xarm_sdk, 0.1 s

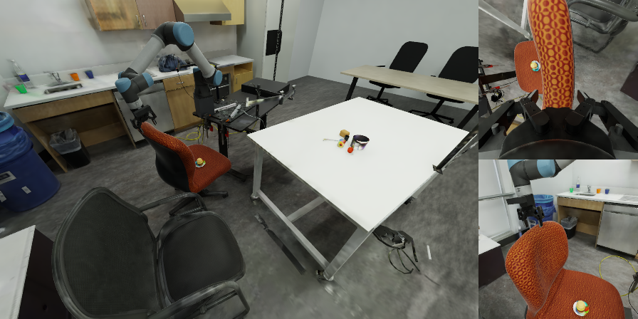R 427 -540 971, -6 16 -99, 31 -93 -17, 85. Camera 1599 -573 1545, -66 40 -63, 52 86 0
arm.set_servo_cartesian([427.0, -540.1, 971.5, -170.1, 0.3, 18.6])
arm.set_gripper_position(849)

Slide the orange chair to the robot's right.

arm.set_servo_cartesian([425.2, -533.2, 939.2, -170.1, 0.2, 18.7])
arm.set_gripper_position(850)
